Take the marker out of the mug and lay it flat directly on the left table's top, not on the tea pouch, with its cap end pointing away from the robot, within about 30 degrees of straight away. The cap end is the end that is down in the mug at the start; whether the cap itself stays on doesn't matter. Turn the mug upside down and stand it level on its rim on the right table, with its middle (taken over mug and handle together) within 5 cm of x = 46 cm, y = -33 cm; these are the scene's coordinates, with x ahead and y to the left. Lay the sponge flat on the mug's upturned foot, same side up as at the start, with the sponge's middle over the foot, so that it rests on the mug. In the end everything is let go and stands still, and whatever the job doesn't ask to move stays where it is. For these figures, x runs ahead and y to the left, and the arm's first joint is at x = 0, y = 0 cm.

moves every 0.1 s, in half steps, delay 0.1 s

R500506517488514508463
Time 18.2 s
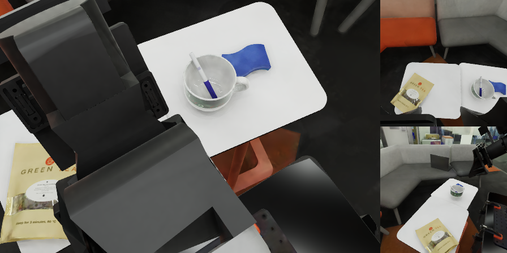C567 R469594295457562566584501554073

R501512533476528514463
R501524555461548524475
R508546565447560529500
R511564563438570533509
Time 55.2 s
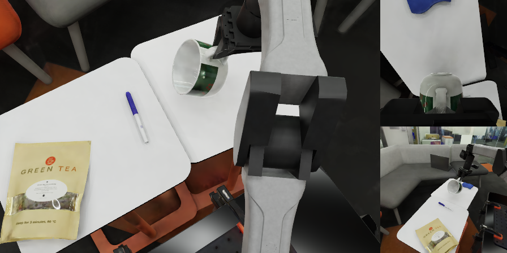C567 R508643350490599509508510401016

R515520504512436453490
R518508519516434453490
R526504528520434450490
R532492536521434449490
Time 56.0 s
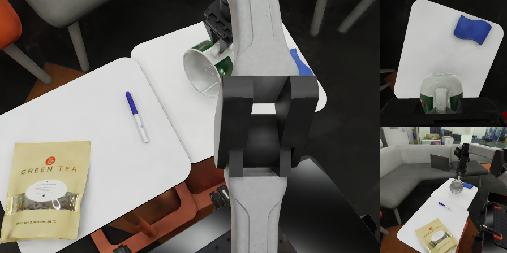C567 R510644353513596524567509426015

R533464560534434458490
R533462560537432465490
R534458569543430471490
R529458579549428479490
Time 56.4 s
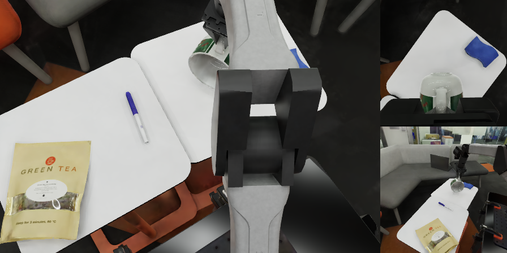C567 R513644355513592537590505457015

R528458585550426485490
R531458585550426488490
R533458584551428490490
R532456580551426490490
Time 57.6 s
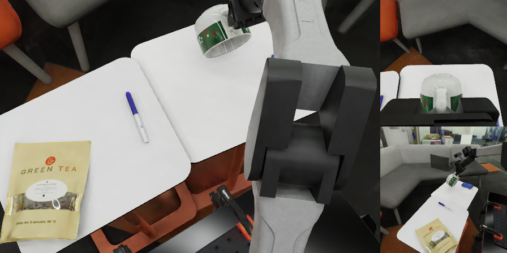C567 R520647368465573559591510541015

R520500518535496498490
R524476528542498498490
R526478528544500497490
R529492521541500496490
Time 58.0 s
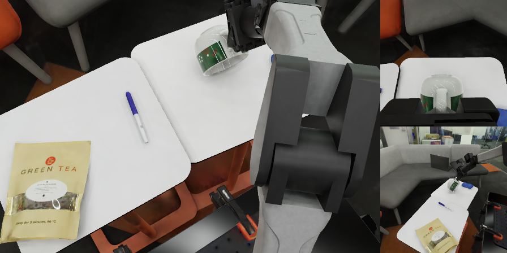C567 R520655363461570560589513543015

R531508513538502496490
R534522501532504498490
R537538490528506498490
R541550475526510499490
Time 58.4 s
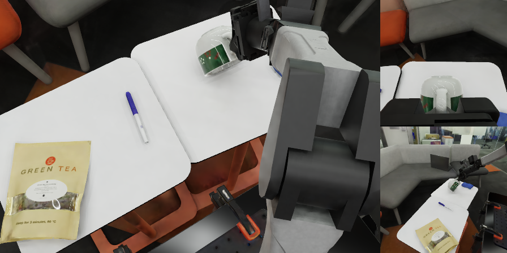C567 R522655361457560567588511546015

R544562461523512501490
R549566445528514505490
R553570432530516509490
R554564427534516511490
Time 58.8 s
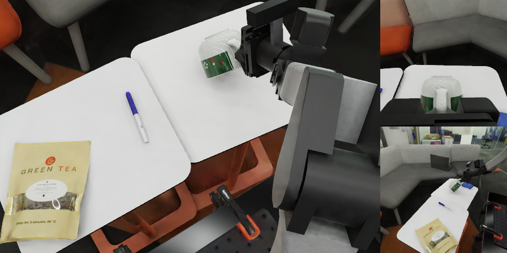C567 R524657356453545576587510549015

R555556429533516514490
R542546452523514509490
R528538476514510503490
R513532494506510498490
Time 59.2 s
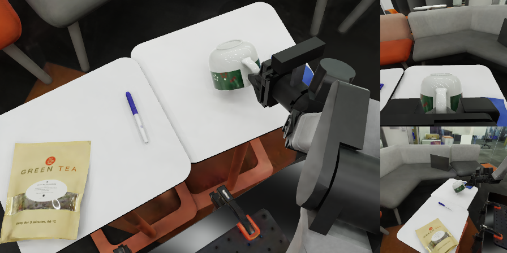C567 R531662347453528583588510547015

R507530496504508495490
R507530496504508495490
R507530496502508496490
R507528496502508496490
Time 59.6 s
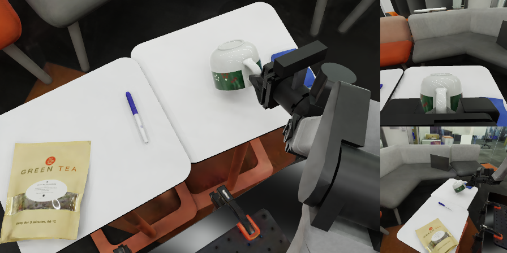C567 R531662347453527584588509547015

R507524496498508497490
R505522494496508498490
R505522494493506500490
R505520494492506498490
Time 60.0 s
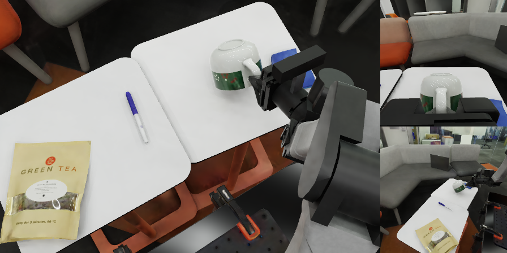C567 R531662347453524585588507546015

R505520494492506498490
R505518494492506498490
R507518493493506500490
R504518492493504500490
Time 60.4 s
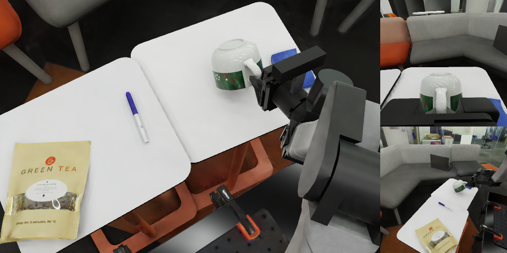C567 R532663347455525586589506545015

R503516493493502500490
R507530478489502498507
R514544464486502497500
R520562450482500495500
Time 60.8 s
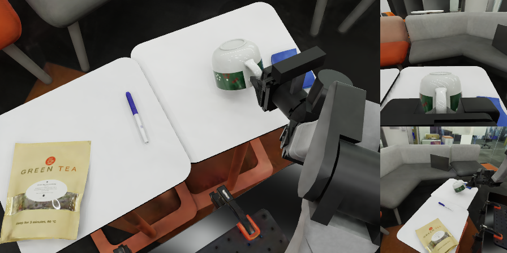C567 R533664346456526586590505544015

R523570441479498495500
R515566451482494495500
R508554466488492496500
R500536490495490496500
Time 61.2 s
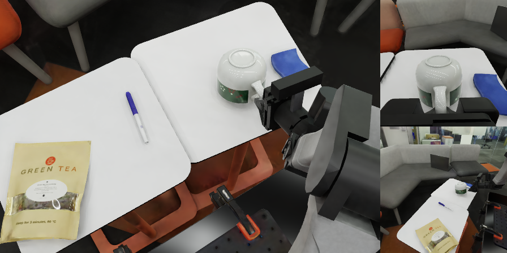C567 R536676338460538583591507540016

R498522508499490496500
R495508528505492497500
R492498542507492500500
R487494548507494503500
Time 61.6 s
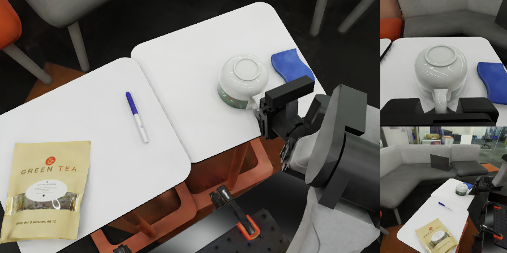C567 R537684336461544581591504542016

R477494547506494505500
R474494532503494508500
R471494529503492508500
R469494526503492508500
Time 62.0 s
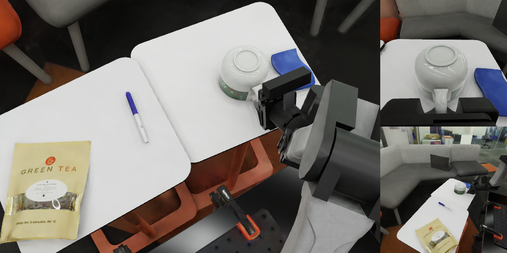C567 R538684342462543582591502541016

R469494529503492508500
R468494524503490508500
R468494524503490508500
R467494522503490508500
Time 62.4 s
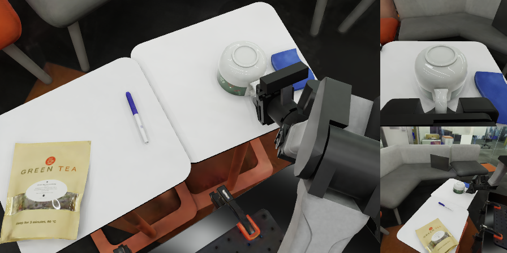C567 R537684345463543582591502541016

R467494522503490508500
R467496520503490508500
R468496514503488508500
R471494510503488508500
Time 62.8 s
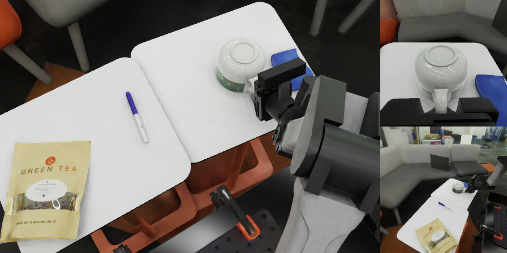C567 R536684348463542583592502540016

R471494507503488508500
R471496507503488508500
R470496506503488508500
R475496505502490506500
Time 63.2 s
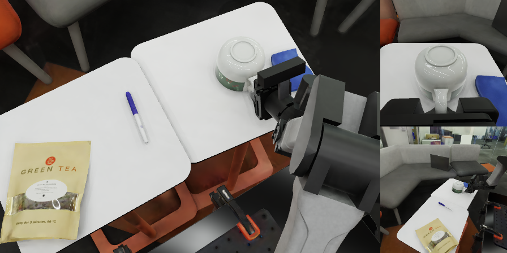C567 R536684348463542583591502540016

R477496501502490506500
R477496499502492506500
R477496499502492506500
R484490498501492504540
R490484500501492504540
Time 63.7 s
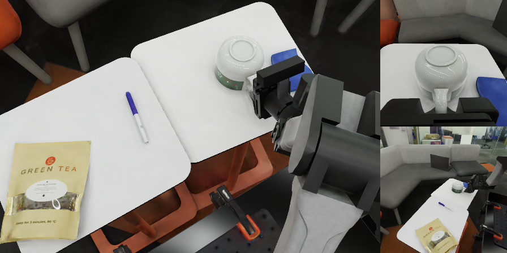C567 R535684349462542582591502541021

R509466484501494504540
R535444474506498501526
R562430463506508498511
R588414462507518496500
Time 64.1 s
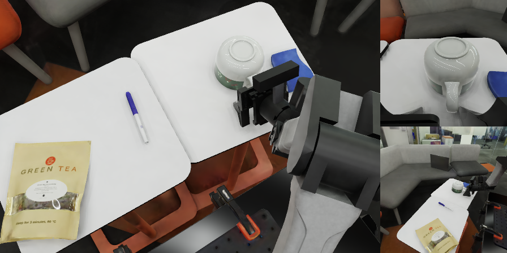C567 R532687344458545578590508544071

R619412472503534491500
R634416484498546487500
R639428495495554486500
R638440501491560487500
